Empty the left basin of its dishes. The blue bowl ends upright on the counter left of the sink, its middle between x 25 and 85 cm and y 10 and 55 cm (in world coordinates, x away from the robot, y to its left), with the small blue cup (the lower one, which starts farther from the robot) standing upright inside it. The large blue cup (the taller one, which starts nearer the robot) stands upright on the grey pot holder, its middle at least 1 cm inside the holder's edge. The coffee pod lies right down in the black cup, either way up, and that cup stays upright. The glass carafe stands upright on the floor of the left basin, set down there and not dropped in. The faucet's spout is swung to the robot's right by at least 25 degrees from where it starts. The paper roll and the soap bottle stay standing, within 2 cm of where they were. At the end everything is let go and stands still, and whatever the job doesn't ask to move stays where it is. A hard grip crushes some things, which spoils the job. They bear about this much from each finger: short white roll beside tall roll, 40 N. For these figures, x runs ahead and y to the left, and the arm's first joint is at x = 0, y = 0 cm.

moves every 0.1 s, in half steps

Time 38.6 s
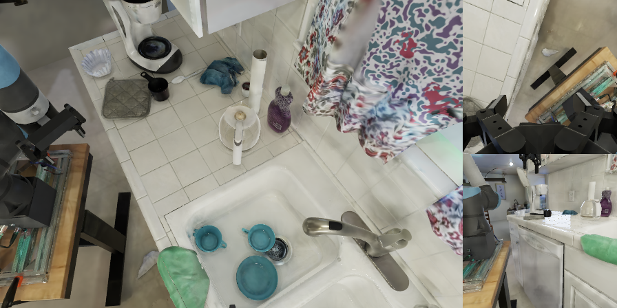C562 R400663340497600500439499421085

R531502492499496496500
R564506482496492490500
R607510469494486483500
R629512462493484479500
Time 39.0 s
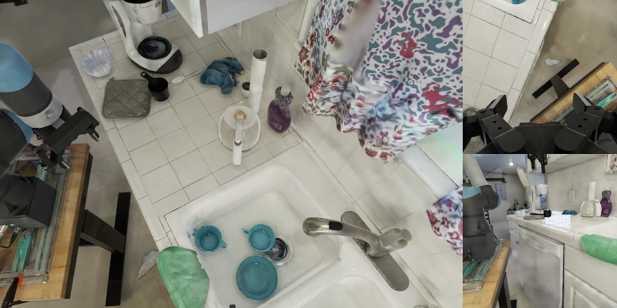C562 R413664336505600498443501418085

R643514456493482476500
R641514458492482477500
R643514459493480479500
R643514459493480479500
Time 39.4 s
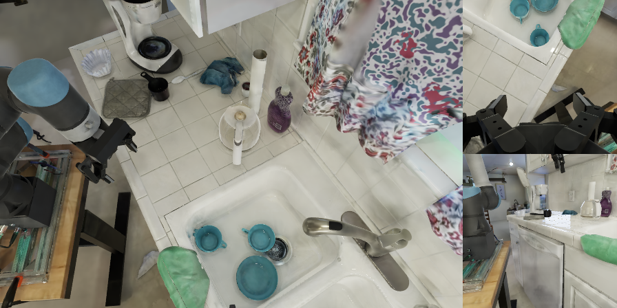C562 R440666329520598494454504411085

R643516459493482479500
R641516458492482477500
R641514458492482477500
R643514459493480476500
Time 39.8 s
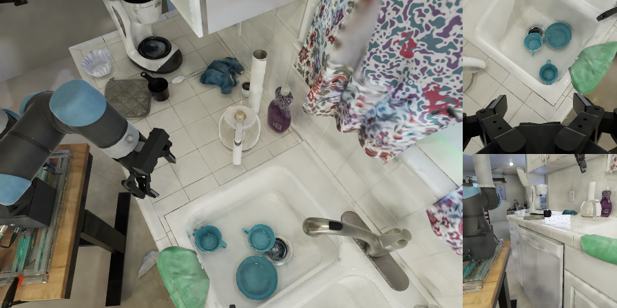C562 R466668321535593492465505406085

R644516458494482477500
R643516456493482479500
R643516456493482479500
R641516458492482477500
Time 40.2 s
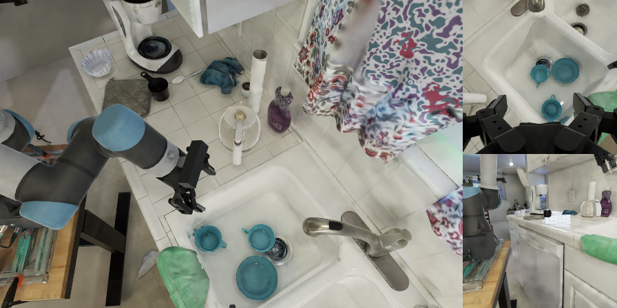C562 R492670313549587493477505403085

R641516458493482476500
R641516458492482477500
R643518456492480477500
R643520459492480475500
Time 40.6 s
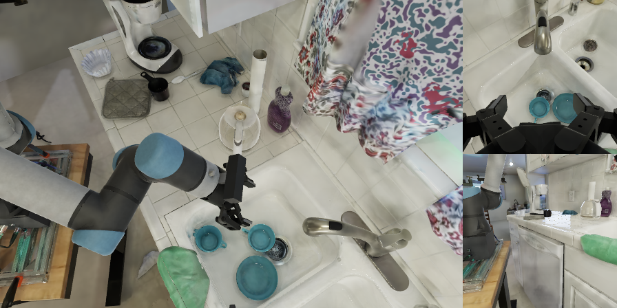C562 R518672306563578495490502401085

R640534462493482479500
R637548468494486483500
R629572476497492492500
R622588486
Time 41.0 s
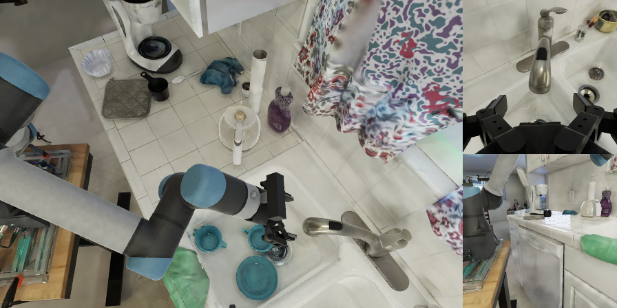C562 R543681300571570498498500400085

R599588494
R581580499
R552562501
R541552501
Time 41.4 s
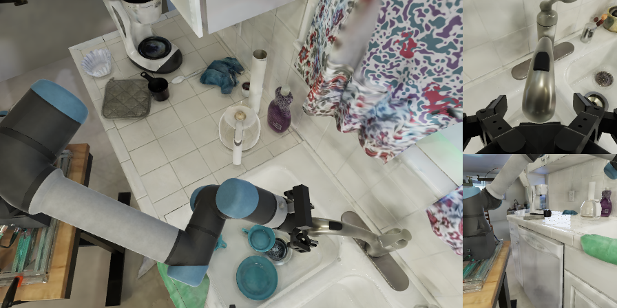C562 R557693300571570498498500400085

R518530501
R507520501
R497510503
R499508501
R499508501
R499508501
R499508501
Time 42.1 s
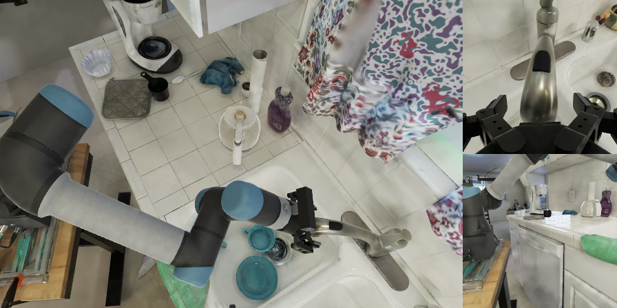C562 R559695299571570499498500400085

R499506501
R499504501
R499506482
R497506460500498500500
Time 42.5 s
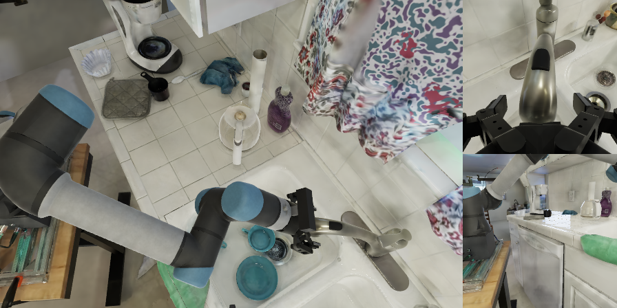C562 R558696298571571499498500400085

R499506431500494497500
R503502415499492496500
R510500405500490494500
R517496404500488494500
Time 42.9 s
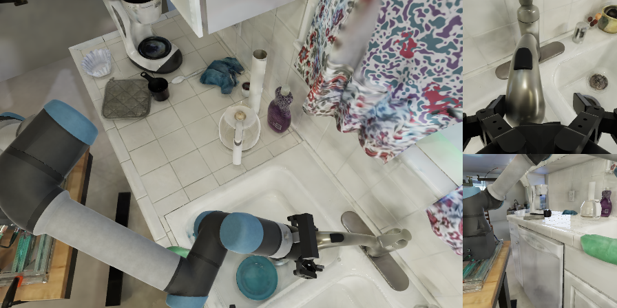C562 R559697284572569503503500400085

R525496407500488492500
R531496407500488492500
R538498411500488492500
R544496411500488492500
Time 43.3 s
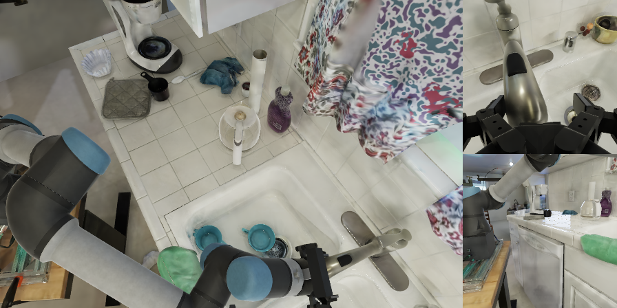C562 R565697268575566509511500401085

R509476438500492494500
R469456463
R441442489
R442438493
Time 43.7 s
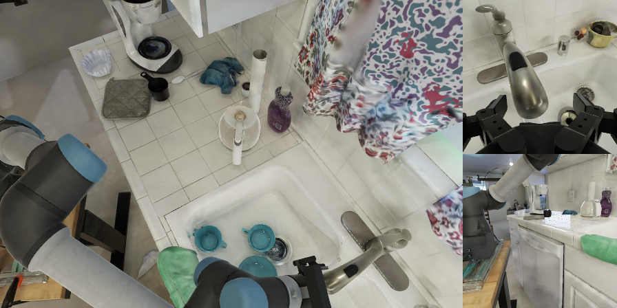C562 R561692262575565511514501401085

R463458494
R483474494
R500486494
R500488497
R500488497
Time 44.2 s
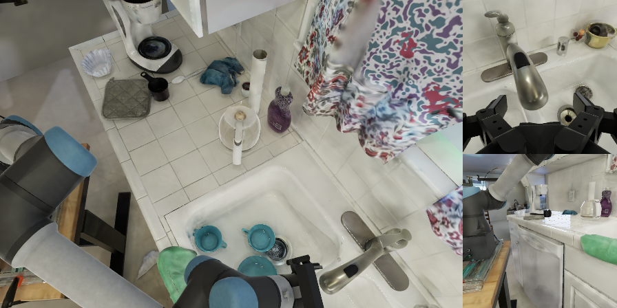C562 R557688262575565511514501401085

R500490497
R500492497
R500492497
R499494499
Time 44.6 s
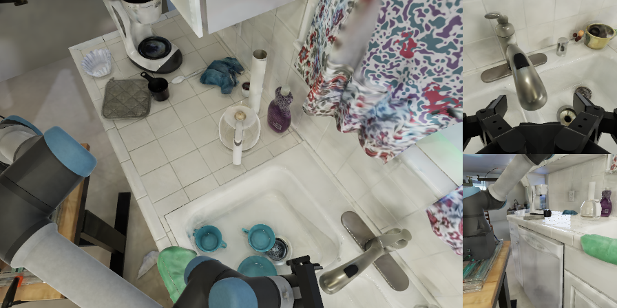C562 R557688262576565511514500401085

R500494500
hold
hold
hold
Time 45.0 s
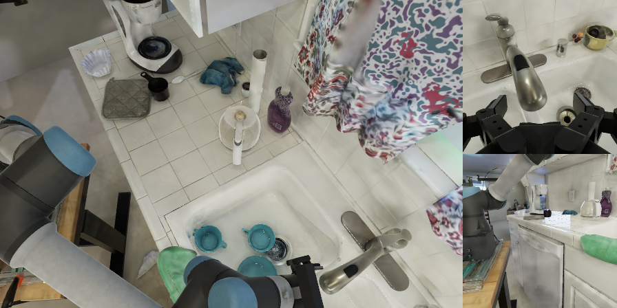C562 R557687262576564511514500401085

hold
R480518520501508507460
R460536537501516513460
R432558565503526523460
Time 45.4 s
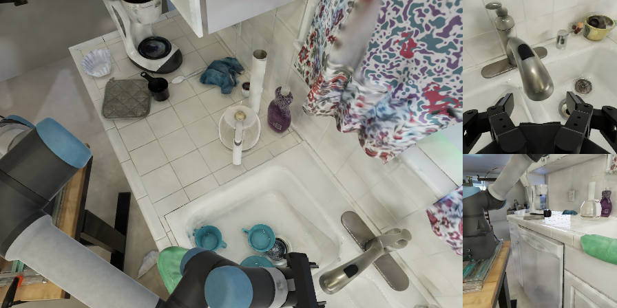C562 R553691266573568506507501400061

R422568578504532527462
R411576589506536531477
R412576588504536533487
R409578590504534533500
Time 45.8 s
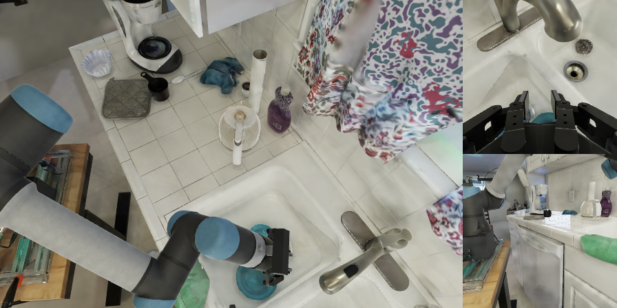C562 R537705281558581494485503401030

R411578589504534533500
R408580589506536531500
R409578588504536533500
R408578589504536533500
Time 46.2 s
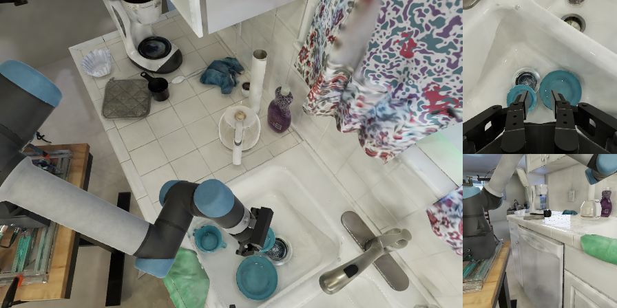C562 R521719296538591486463501407030

R409578590504536533500
R414580583506540534500
R418580576507542538500
R425590561506540537500
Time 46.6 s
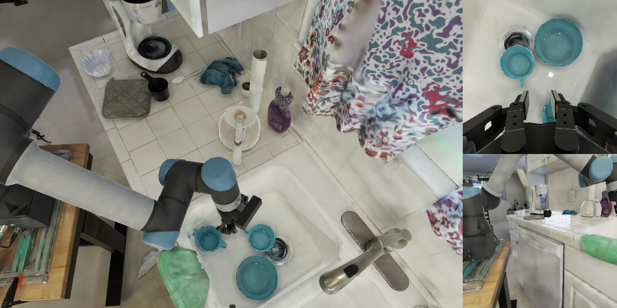C562 R505732311513598482442493419030

R431600552504536533500
R441622534504532530500
R445636524504532530500
R460622508503526525500
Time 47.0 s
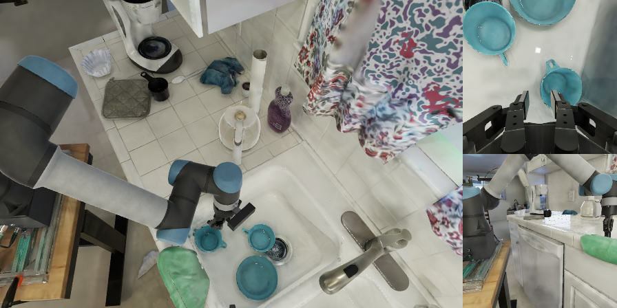C562 R495753316492598484428483433030

R473596501503520520500
R489552497503510511500
R494528500501504504500
R499508501
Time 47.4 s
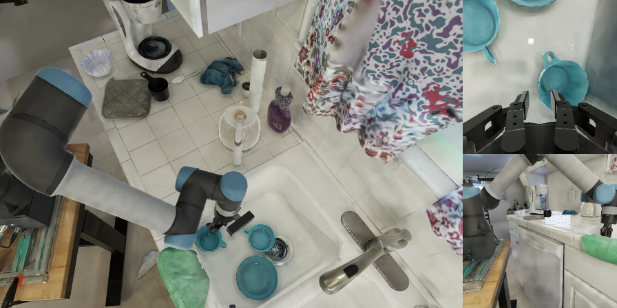C562 R493761316485598486425480437030

R497508500
R496508501
R496508501
R499506501
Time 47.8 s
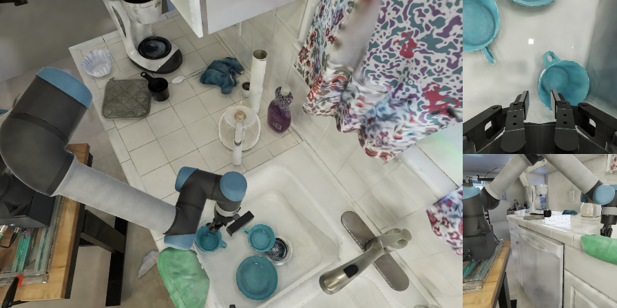C562 R493761316485598486425480437030

R497504500
hold
hold
hold
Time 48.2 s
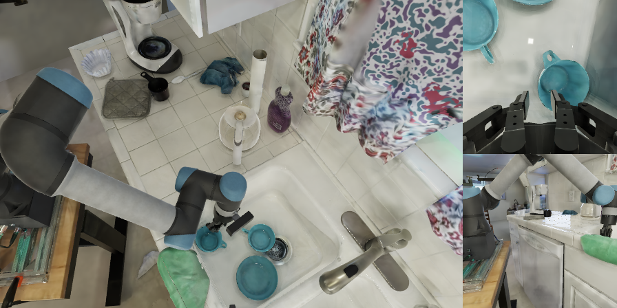C562 R493762316485598486425479437030

R497526497500502503500
R493554496
R490570493
R490566493
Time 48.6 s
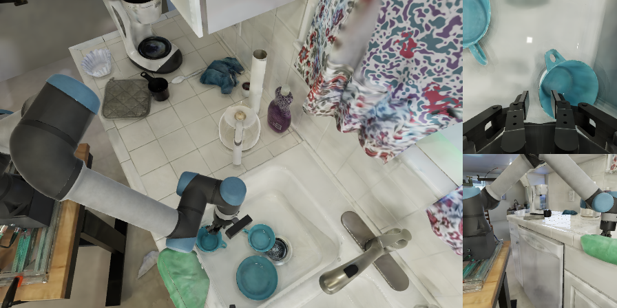C562 R491771316483598486425479438030

R492548494
R493536496
R497516497
R497508497
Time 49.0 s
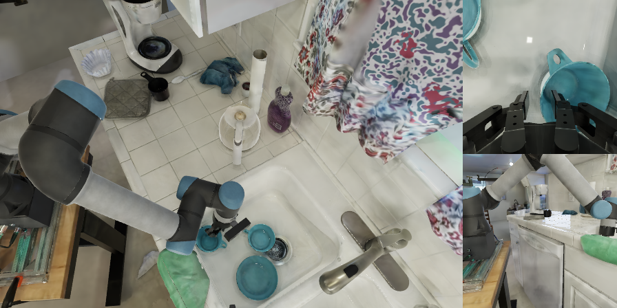C562 R491776315483598486425479438030

hold
hold
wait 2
R499500499500502500470
R499500499500502500470
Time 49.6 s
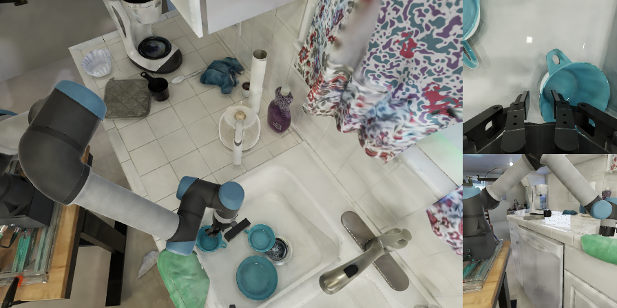C562 R491776315483598486425478438021

R500500500500500500471
R500500500500500500487
R500500500501500501495
R501500501500500500495
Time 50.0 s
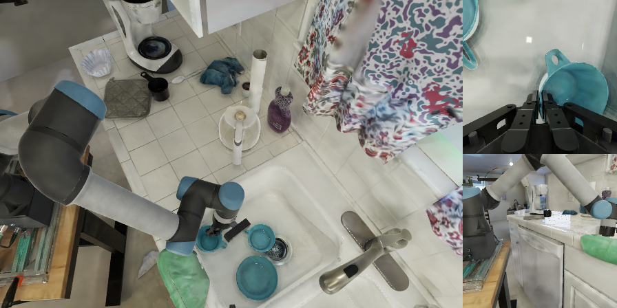C562 R490776315483598486425478438005

R500484503500500500495
R500466503
R506440503
R513424501
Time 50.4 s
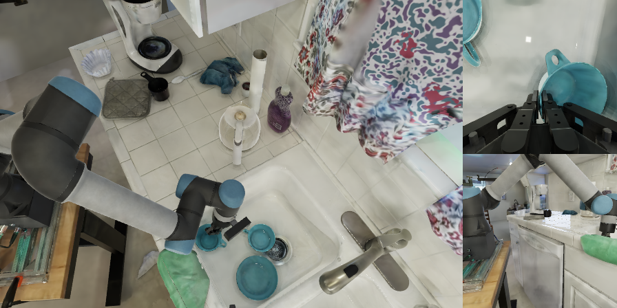C562 R491770315483598486425478438004

R520420500
R523424500500500500496
R518452501
R511474503
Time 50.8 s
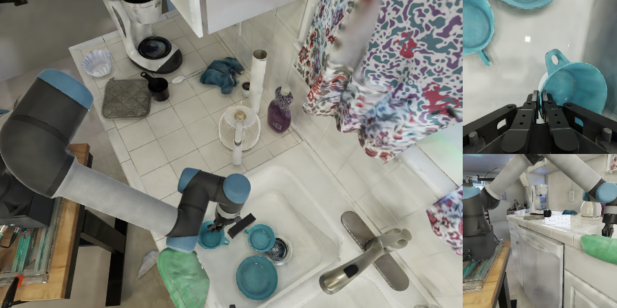C562 R493760315482597486425477438004

R506490503
R506490503
R504492501
R503496500
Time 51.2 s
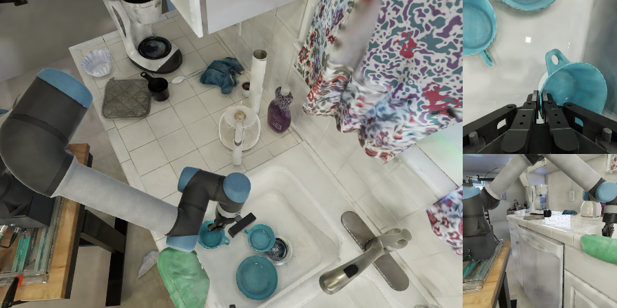C562 R493759315482597486425478438004

hold
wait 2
R499466501
R499436501500496500496
R497390506500492500496
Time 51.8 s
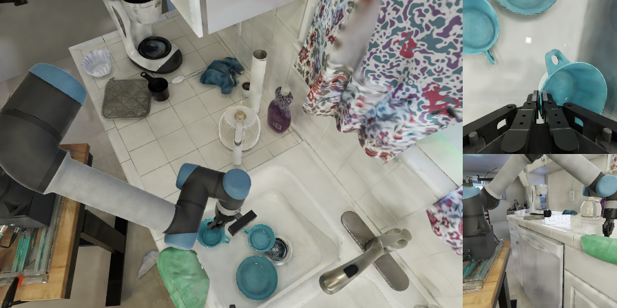C562 R493752315483598486425478437004

R496372504500488500496
R492356511500486500496
R489358514500486500496
R476366535499486501496
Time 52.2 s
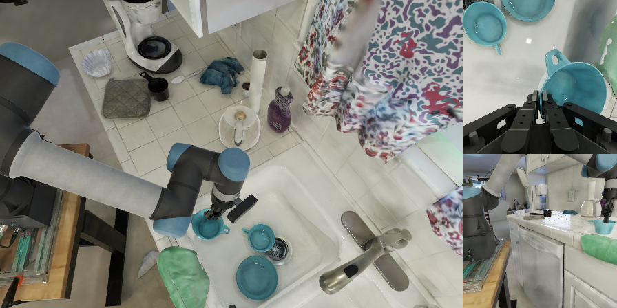C562 R492727317484598485431478431004

R466372548499488501496
R445396575500486500496
R433416589500484500496
R421450607500482500496
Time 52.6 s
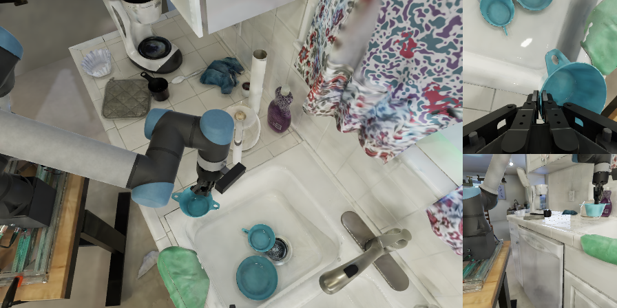C562 R482708331486598483437478425004

R418470613499482501496
R412492616500484500496
R412500616500486500496
R412504616500488500496
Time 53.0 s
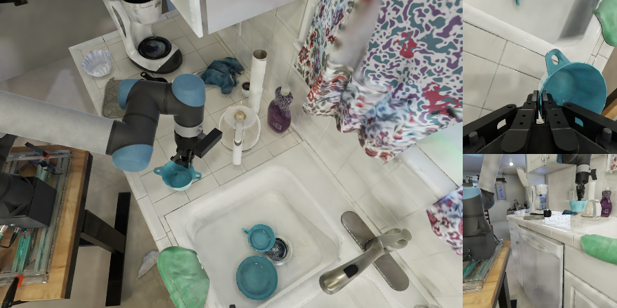C562 R467705352488598482445478420004

R414506617499488501496
R414506617499488501496
R414506617500486503496
R412504616501486501496
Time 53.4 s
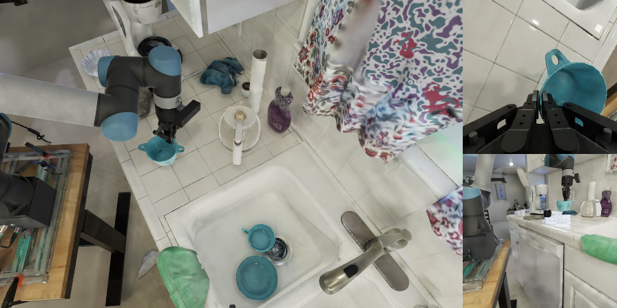C562 R452705374489597480452477415004

R412504616500488500496
R411506617500488500496
R412506616499488501496
R412506616500488503496
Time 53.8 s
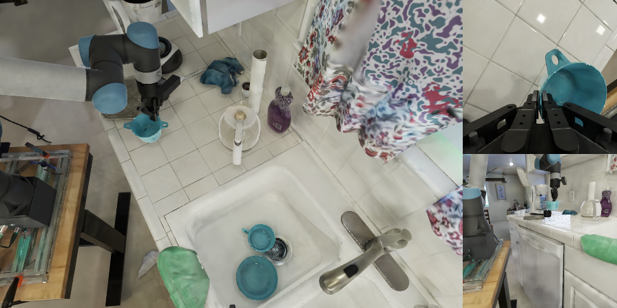C562 R437705395491597480458478412004

R412506616499488501496
R412506616500488500496
R411506615500488500496
R411506615499488501496
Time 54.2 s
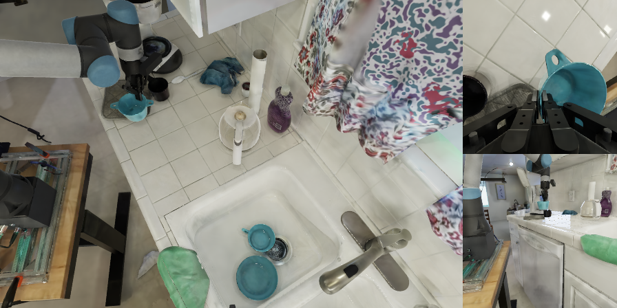C562 R421705417493598479465478409004

R412506616499488501496
R417520615499486501496
R417534612499486501496
R438564582499490501496
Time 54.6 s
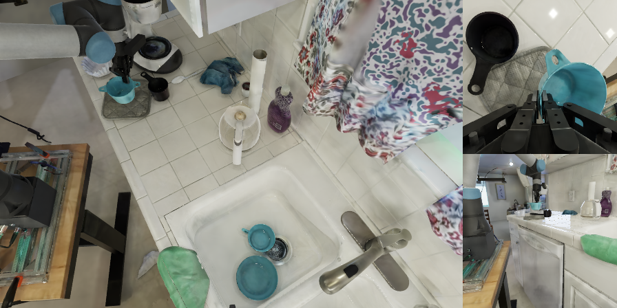C562 R406708437494597478473477406004

R459582555
R484582521
R490568510
R496546499
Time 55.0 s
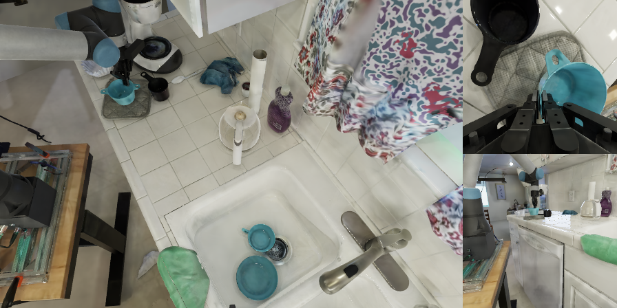C562 R403720442495598478474478406004

R496536499
R496522496
R496516496
R496512496
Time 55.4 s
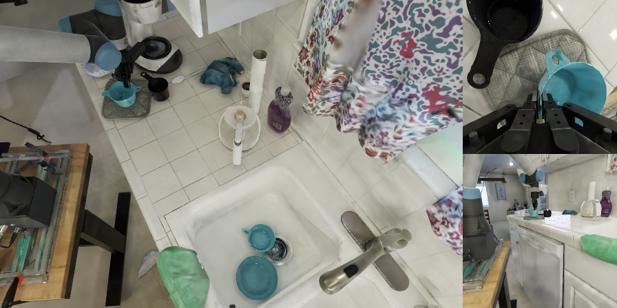C562 R403722442495598478474478406004

R496510496
R496510496
R497506497
R499504499
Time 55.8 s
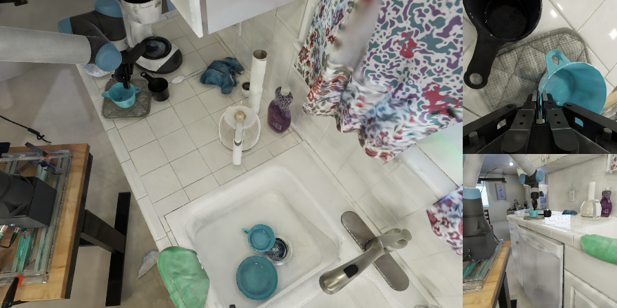C562 R403723442494597478474477406004

hold
hold
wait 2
R500500500500500500540
R500500500500500500540
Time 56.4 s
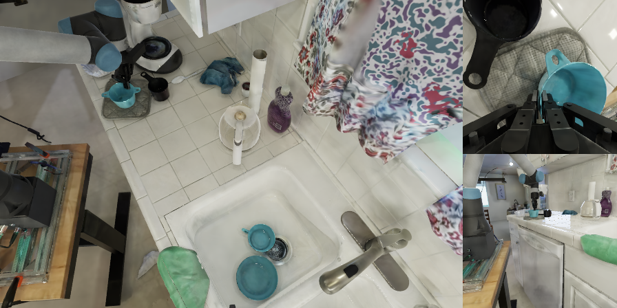C562 R402723442494597478474477406010

R506470506500500500540
R510440513500500500540
R554426520501502493538
R592434521503504483525
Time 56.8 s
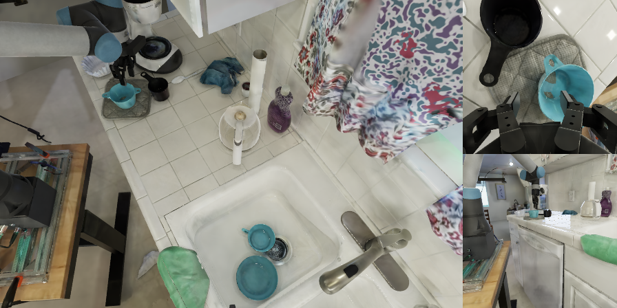C562 R407715444496597478473478406059

R633460517501504476513
R641478511501504473500
R648494510501504473500
R647492509503506475500
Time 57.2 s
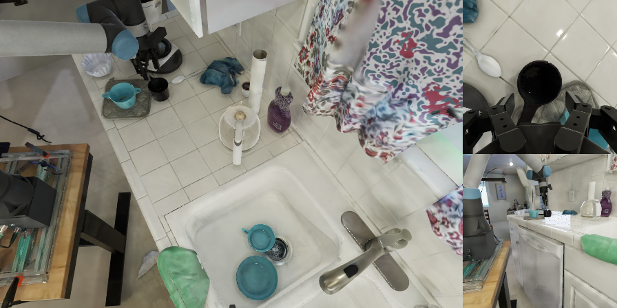C562 R432711446511597479467483407066

R648492510503506475500
R648492507501506473500
R650494509501504473500
R648494507500504475500
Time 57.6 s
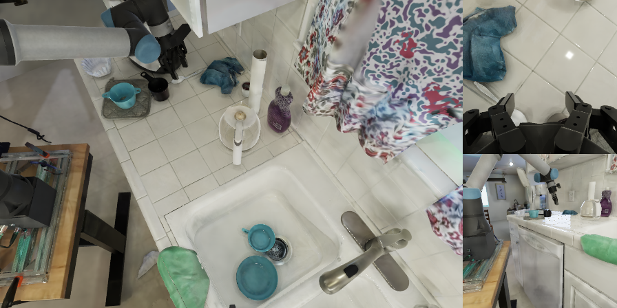C562 R459711448525594479462490408066

R648492507501504473500
R648492507501506473500
R650498506501506473500
R648502504501506473500
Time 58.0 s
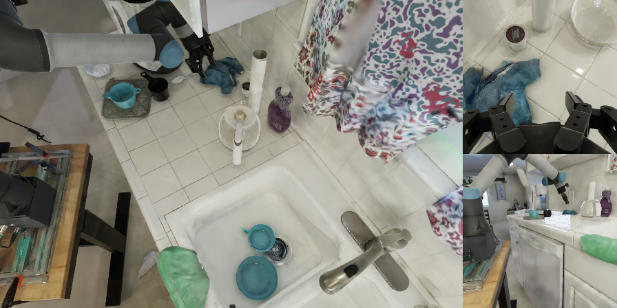C562 R485711449540589479458497409066

R647512500501502482500
R646518499500502492500
R619520497
R591518497
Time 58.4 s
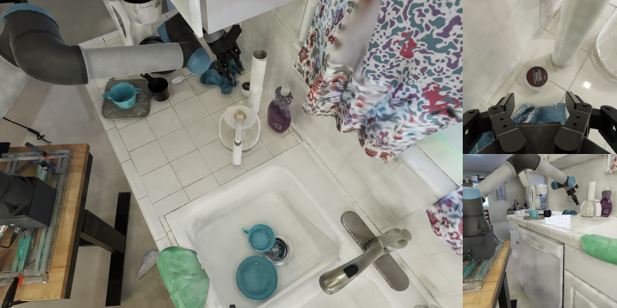C562 R509714449544587478457500410066

R547508496
R523502497
R503496497
R501496499
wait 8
R511520494
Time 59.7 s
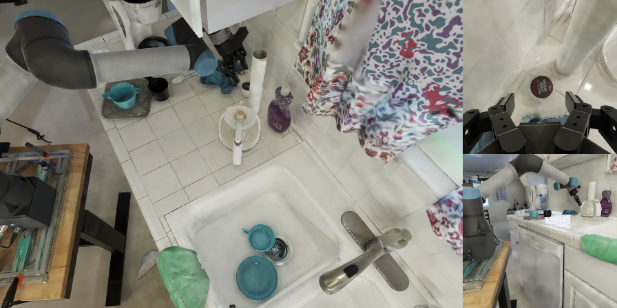C562 R513716449544587478457500410066

R523544486
R528560483501498499500
R525562483
R518548487
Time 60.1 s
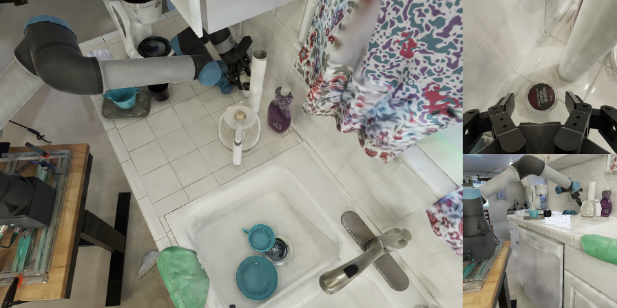C562 R518723446546586479457501410066

R513540490
R504524496
R501518499
R499512501
